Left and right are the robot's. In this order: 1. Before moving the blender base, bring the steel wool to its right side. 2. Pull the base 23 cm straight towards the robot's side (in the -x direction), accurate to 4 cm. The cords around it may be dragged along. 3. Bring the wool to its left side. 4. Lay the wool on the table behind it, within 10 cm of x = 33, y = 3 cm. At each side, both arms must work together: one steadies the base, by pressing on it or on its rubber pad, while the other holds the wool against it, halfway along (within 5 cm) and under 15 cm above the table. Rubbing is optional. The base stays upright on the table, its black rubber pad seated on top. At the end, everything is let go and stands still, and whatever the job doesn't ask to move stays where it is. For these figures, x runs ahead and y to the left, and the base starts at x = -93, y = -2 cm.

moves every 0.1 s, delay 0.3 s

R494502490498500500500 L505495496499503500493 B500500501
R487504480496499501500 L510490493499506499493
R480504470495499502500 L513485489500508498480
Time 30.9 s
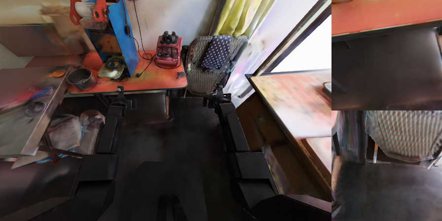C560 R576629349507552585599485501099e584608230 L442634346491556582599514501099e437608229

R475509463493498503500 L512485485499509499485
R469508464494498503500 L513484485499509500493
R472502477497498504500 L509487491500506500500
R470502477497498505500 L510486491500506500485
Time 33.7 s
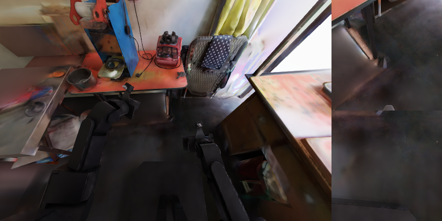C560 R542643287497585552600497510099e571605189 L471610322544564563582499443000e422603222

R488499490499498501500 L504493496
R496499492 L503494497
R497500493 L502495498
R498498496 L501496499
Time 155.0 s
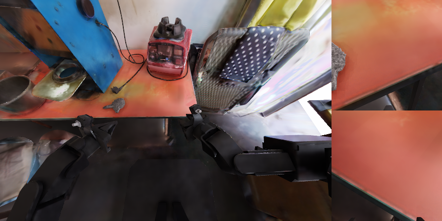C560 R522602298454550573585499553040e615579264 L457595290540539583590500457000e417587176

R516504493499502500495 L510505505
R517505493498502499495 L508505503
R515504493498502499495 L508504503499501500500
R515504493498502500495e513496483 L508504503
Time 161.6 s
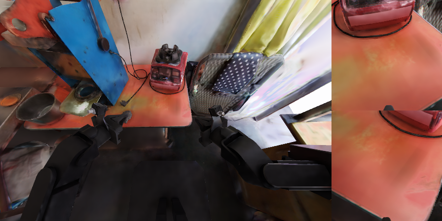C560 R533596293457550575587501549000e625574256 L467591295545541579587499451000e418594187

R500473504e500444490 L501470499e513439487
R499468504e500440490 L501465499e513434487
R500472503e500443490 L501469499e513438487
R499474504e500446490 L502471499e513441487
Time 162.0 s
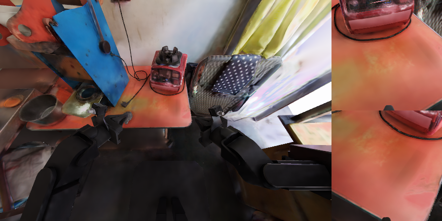C560 R533596293457550575587501549000e625574256 L467591295545541579587499451000e418594187

R499470504e500442490 L502468499e513437487
R500475503e500445490 L501471499e513439487
R500470504e500442490 L501467499e513436487
R500473504e500445490 L501470499e513439487
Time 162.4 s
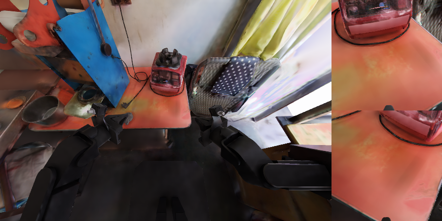C560 R533596293457550575587501549000e625574256 L467591295545541579587499451000e418594187

R499476504e500448490 L501474499e513442487
R500479504e500451490 L501476499e513445487
R501483503e500454490 L501479498e512448487
R502486503e500456491 L500482499e511451488
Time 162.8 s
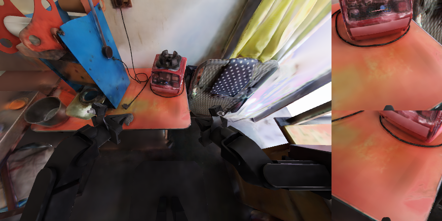C560 R533596293457550575587501549000e625574256 L467590295545540579587499451000e418594187

R503487503e500459491 L500484498e511454488
R501487501e500462491 L500484497e511457488
R501485500e500465491 L500484498e509460490
R500484500e500467492 L500483499e508463493
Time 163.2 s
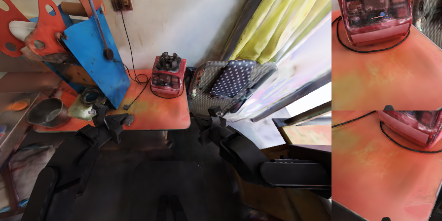C560 R533598294456549576587500550000e625574256 L467591296546539580587501450000e419594187

R500483501e500469494 L500483500e506466494
R500483501e500472495 L500484499e505469495
R500483500e500474496 L500483500e504472496
R500483500e500477497 L500484500e504475497
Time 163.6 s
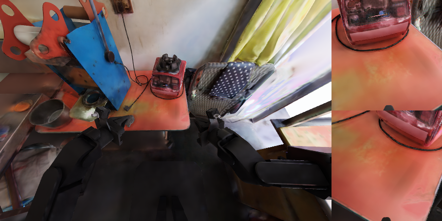C560 R533601294457550576587500550000e625575255 L467595295546540580587500450000e420594186

R499484499e500479498 L500483500e502478498
R499483500e500482499 L500484500e501480499
R499485500e500484499 L500486500e501483499
R499488500e500487499 L500488500e501486499
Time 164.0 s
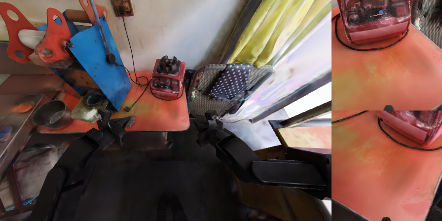C560 R533604294457550575587499550000e625575254 L467597295546540579587500450000e421594185

R499491500e500490499 L500491500e501489499
R499494500 L500494500
R498496500 L501496500
R498497501 L501497501
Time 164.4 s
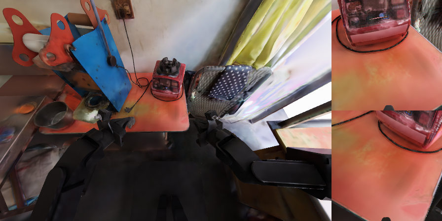C560 R533604294458550575587499549000e625576254 L467598295546540579587500450000e421594185

R498497501 L501497501
R498497500 L501497500
R498496500 L501497501
R498498500 L501498500
R499499500
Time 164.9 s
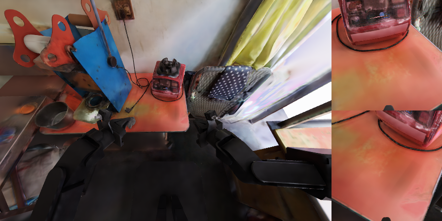C560 R534605294458551575587499549000e625575254 L467598295545541579587500450000e421594185

hold
hold
hold
B505500500
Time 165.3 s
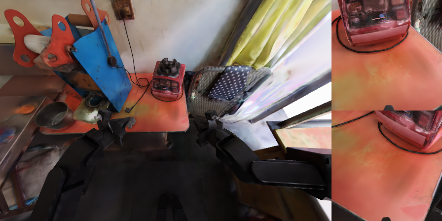C560 R533604295457550576587499549000e625575254 L467598295546540579587500450000e421594185

B510500500
B514500500
B518500500
B520500500
B520500500
B521500500
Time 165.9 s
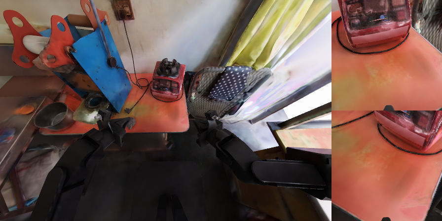C560 R533604295457550576587499549000e625575254 L467598295546540579587500450000e421594185

B520501500
B520501500
B520501500
B520501500
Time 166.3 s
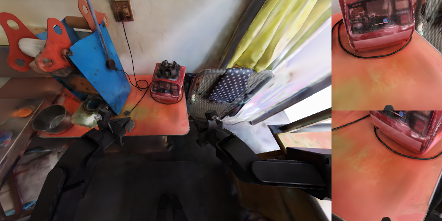C560 R533604295457549576587499549000e625575254 L467598295546540579587500450000e421594185

B520501500
B520501500
B520501500
B520501500
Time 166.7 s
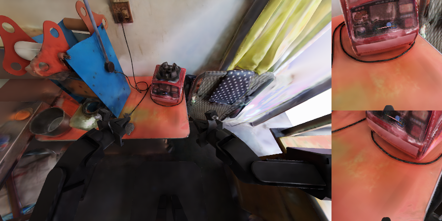C560 R533604295457549576587499549000e625575254 L467598295546540579587500450000e421594185

B520501501
B520501501
B520501500
B521501500
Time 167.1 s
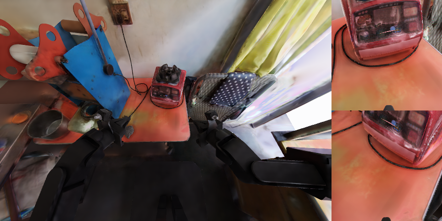C560 R533604295457549576587499549000e625575254 L467598295546540579587500450000e421594185

B521501500
B521500500
B520500500
B520500500
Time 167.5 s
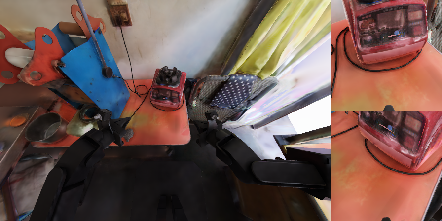C560 R533604295457550576587499549000e625575254 L467598295546540579587500450000e421594185

B520501500
B520501500
B520501500
B520501501
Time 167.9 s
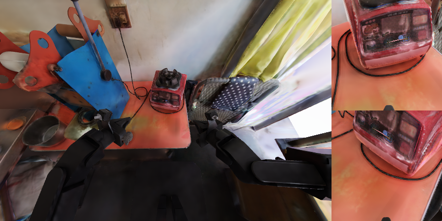C560 R533604295457550576587499549000e625575254 L467598295546540579587500450000e421594185

B520501501
B520501500
B520501500
B520501500
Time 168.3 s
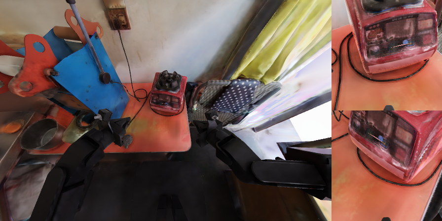C560 R533604294457550576587499549000e625575254 L467598295546540579587500450000e421594185

B520501500
B520501500
B520501500
B520501500
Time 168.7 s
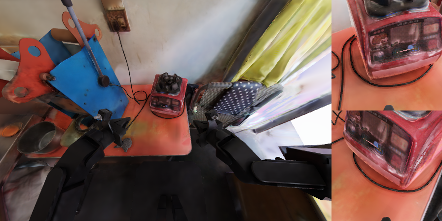C560 R533604294457550576587499549000e625575254 L467598295546540579587500450000e421594185

B520501501
B520501501
B520501500
B520501500
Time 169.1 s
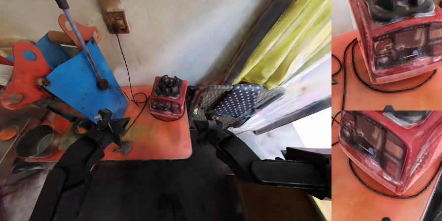C560 R533604294457550576587499549000e625575254 L467598295546540579587500450000e421594185

B520501500
B515501500
B511501500
B506501500
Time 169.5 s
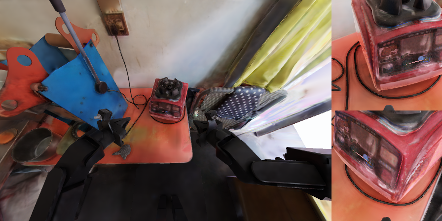C560 R533604294457550576587499549000e625575254 L467598295546540579587500450000e421594184

hold
hold
hold
hold
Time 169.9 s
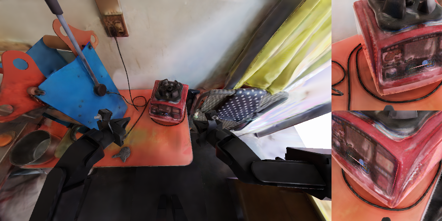C560 R533604294457550576587499549000e625575254 L467598295546540579587500450000e421594185

R499509502500498500500 L500509506499501500500
R499520504500496500500 L500518512
R505533508500496498500 L498529519498502500500
R509540510500496497500 L499531525498503500500
R511542511501496496500 L498533526498503500500
R511542511500496496500 L498533525498503500500
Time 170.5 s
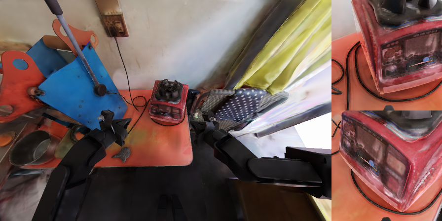C560 R530609295450548572583503556000e626575253 L468603297548540578586499448000e421595187

R511543510500496496500 L497535524497503502500
R511541512501496496500 L496534525497504502500
R509542512500496497500 L496533525498504501500
R505540513501495498500 L495534525498503501500
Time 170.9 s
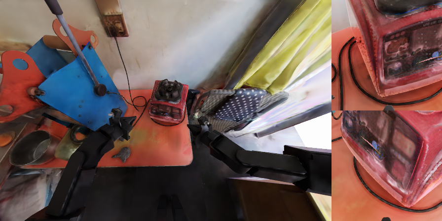C560 R530622297444547568578502562000e626574253 L469614305551541576584497445000e421598195

R501539512501495498500 L496535524497502501500
R497537514501495499500 L497533525497503501500
R488535515502493501500 L498531527497503501500
R484533516502493501500 L497530527498502502500
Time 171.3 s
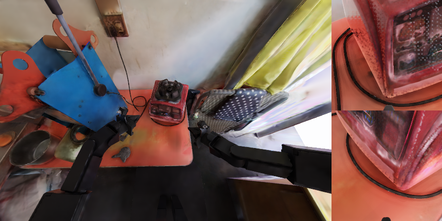C560 R535637299440548564573501568000e626575253 L469627312555542572581496441000e420600205

R487527524501495500500 L499529527498502501500
R490520531501497500500 L502530527497502500500
R489511533503498501500 L501524526
R488506533503498501500 L504523527498502500500
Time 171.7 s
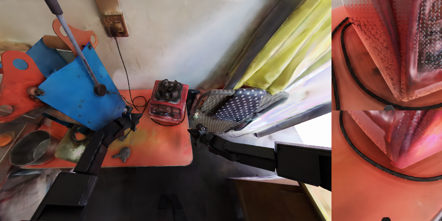C560 R536652301435549559568501574000e622577256 L470639321558544569578495437000e420602216

R487503534 L508524527498504500500
R486498533 L504520527498502501500
R486497535 L504518528499505500500
R485498535 L507519528499508500500
